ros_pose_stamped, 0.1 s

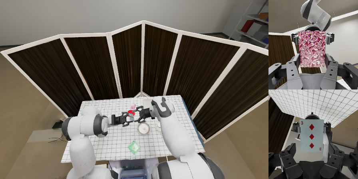R 409 -10 339, 0 90 -43, -95 -13 -28, 70. L 420 20 289, 0 -91 42, -95 -12 -28, 52. Camera -40 -45 1158, 68 3 -73, 2 -100 -3
right_pose: {position: {x: 0.4088, y: -0.0101, z: 0.3389}, orientation: {x: -0.682, y: 0.498, z: 0.314, w: 0.433}}
right_gripper: {position: 0.0703}
left_pose: {position: {x: 0.4203, y: 0.0198, z: 0.2891}, orientation: {x: 0.317, y: -0.436, z: 0.679, w: 0.499}}
left_gripper: {position: 0.0515}

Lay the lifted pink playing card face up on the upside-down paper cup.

right_pose: {position: {x: 0.4102, y: -0.0023, z: 0.3352}, orientation: {x: -0.682, y: 0.499, z: 0.313, w: 0.433}}
right_gripper: {position: 0.0704}
left_pose: {position: {x: 0.4203, y: 0.0196, z: 0.2890}, orientation: {x: 0.317, y: -0.436, z: 0.679, w: 0.498}}
left_gripper: {position: 0.0417}
